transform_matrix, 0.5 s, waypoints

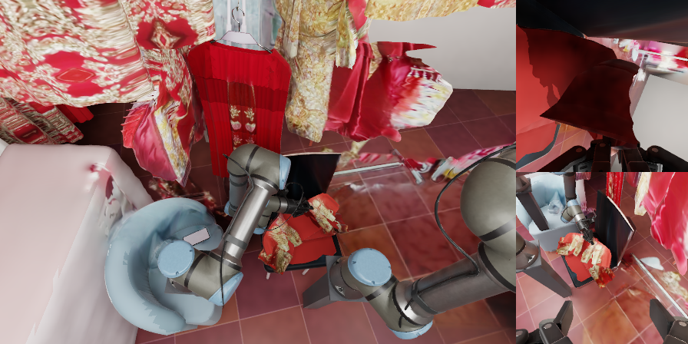R 293 -710 1232, 19 58 -79, 95 -32 0, 88. L 368 -217 644, 16 -86 -48, 39 -39 83, 10. Camera -191 47 1896, 52 1 -85, 4 -100 1
right matrix: 0.251 0.948 0.195 0.293 0.747 -0.318 0.584 -0.710 0.616 -0.001 -0.788 1.232; gripper: 0.088
left matrix: 0.906 0.391 0.162 0.368 0.323 -0.393 -0.861 -0.217 -0.273 0.833 -0.482 0.644; gripper: 0.010

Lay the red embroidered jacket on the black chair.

right gripper: 0.087
left matrix: 0.908 0.364 0.205 0.369 0.333 -0.334 -0.882 -0.215 -0.253 0.869 -0.425 0.587; gripper: 0.000
